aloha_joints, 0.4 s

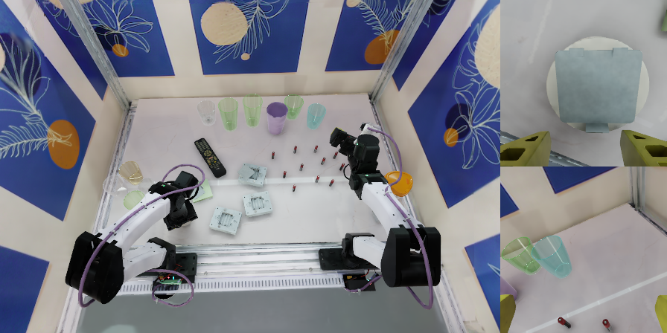R joints -1 62 32 11 9 22, 367 -337 206, 93 -17 -34, -27 -92 -29, 93. L joints -25 61 32 -58 -6 -49, 140 259 52, 9 8 -99, 43 -90 -4, 46. Camera -203 24 971, 52 -1 -86, -3 -100 -1
[-0.432, 1.070, 0.563, -1.016, -0.105, -0.857, 0.50, -0.012, 1.083, 0.556, 0.190, 0.154, 0.378, 1.00]

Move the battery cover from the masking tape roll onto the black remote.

[-0.447, 1.074, 0.551, -0.963, -0.110, -0.872, 0.49, -0.012, 1.083, 0.556, 0.190, 0.154, 0.378, 1.00]
